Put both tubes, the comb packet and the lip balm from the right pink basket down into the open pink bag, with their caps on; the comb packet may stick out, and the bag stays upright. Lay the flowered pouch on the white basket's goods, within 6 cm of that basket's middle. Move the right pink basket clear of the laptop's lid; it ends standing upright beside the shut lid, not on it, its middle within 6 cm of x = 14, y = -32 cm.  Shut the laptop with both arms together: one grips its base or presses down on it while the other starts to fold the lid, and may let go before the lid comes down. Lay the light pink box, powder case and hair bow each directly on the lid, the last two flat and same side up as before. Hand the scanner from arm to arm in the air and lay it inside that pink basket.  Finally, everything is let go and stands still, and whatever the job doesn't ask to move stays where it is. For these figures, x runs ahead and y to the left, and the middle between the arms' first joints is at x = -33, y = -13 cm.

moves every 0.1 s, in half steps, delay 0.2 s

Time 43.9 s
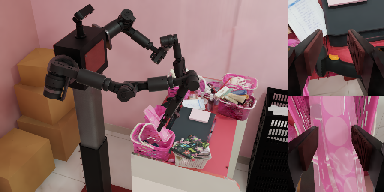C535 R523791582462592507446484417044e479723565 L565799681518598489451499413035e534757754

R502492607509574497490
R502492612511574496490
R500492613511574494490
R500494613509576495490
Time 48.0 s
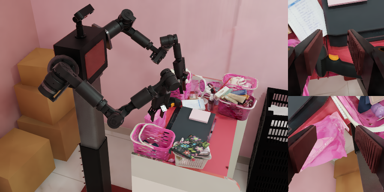C535 R518795600488597521423504436055e468749549 L565799681518598489451499413035e534757754

R493516413491456499500e494482453
R491530420496464499500
R488540424496470501500
R491524452498486501500
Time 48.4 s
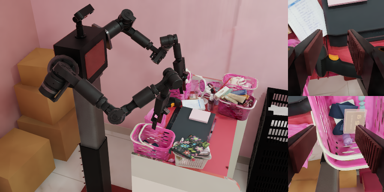C535 R517798584485599509455501411055e469744543 L565799681518598489451499413035e534757754

R496508478
R499500490
R497500492
R497500492
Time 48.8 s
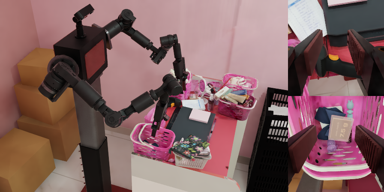C535 R516801579485599507463501407055e467744538 L564799681518598489451499413035e534757754

R499498490
R500498494
hold
hold
hold
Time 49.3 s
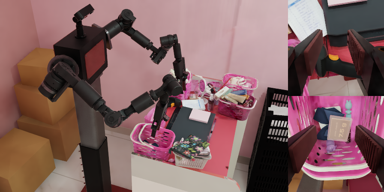C535 R516801579484599507462500408055e467744537 L564799681518598489451499413035e534757754

hold
hold
R484530502500502513517
R468558505502502523517
R455584510502502523512
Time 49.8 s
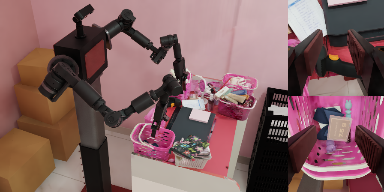C535 R515802578482598507460499408059e467745537 L564799681518598489451499413035e534757754

R448600514503500520500
R452594513502500512500
R460582512
R468560511
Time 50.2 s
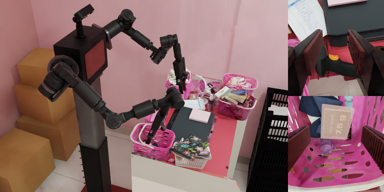C535 R506821580469595509461495408071e464751540 L564799681518598489451499413035e534757754

R470542511
R481532507
R492530503
R497518499
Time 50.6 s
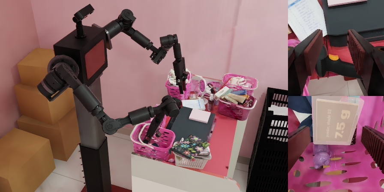C535 R501830582469595509460496408071e460757539 L564799681518598489451499413035e534757754

R498506501
hold
hold
R500500500500500500495
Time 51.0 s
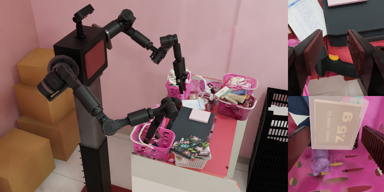C535 R501833583469595509460496408071e459758539 L564799681518598489451499413035e534757754

R500498500500500500495
R500496500500500500492
R500496500500500500492
R500498500500500500495
R500500500500500500495
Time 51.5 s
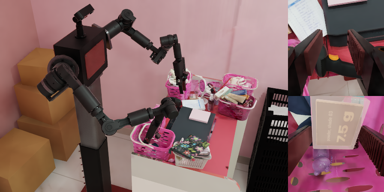C535 R501832583469595509460496408065e459758539 L564799681518598489451499413035e534757754

R499500498500500500506
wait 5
R515476495
R528452490
R539424490
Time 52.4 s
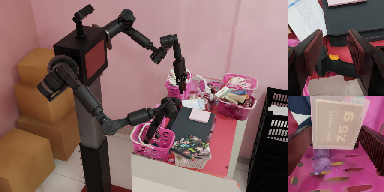C535 R500832582468594508461495408065e460756540 L564799681518598489451499413035e534757754

R541406490
R546390492499504498500
R550380493499510498500
R549394501499518498500
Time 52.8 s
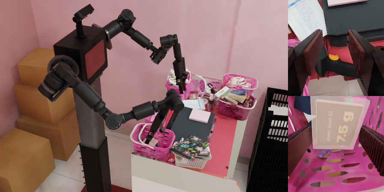C535 R508814580468594508460494408065e467747541 L564799681518598489451499413035e534757754

R543414508499526498500
R545444524499534498500
R549464538499538496500
R563488564500552494500
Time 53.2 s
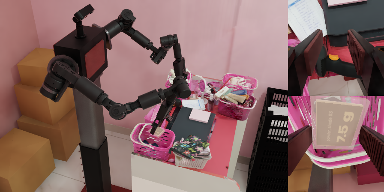C535 R518796581471595513443494418065e473736546 L564799681518598489451499413035e534757754

R576506581500566494500
R580518593501568496500e510506571
R580520594501568496500e507508574
R568536584501560496500
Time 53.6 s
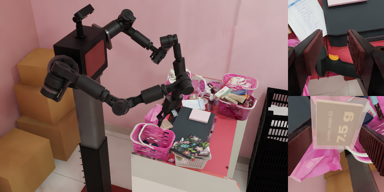C535 R533796595483596522412495453065e475735554 L564799681518598489451499413035e534757754

R556548569499550496500
R545574550499542496500
R538596540499534496500
R526596525499526498500
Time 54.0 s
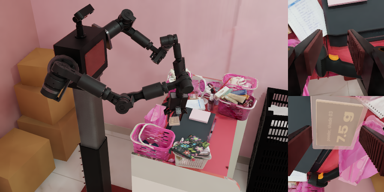C535 R547806610497597526400499492065e475738565 L564799681518598489451499413035e534757754

R517588519500522500500
R510570511500512500500
R505554507
R503546503
